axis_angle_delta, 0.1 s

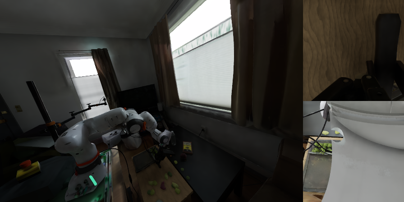R 481 63 61, -55 -4 -83, -83 5 55, 24. Camera 255 -620 885, 37 90 -22, 89 -41 -18

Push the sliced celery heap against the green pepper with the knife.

position: 0.2 0.0 -0.3; rotation: -0.84 -0.38 0.38 0.8; gripper: 0.0
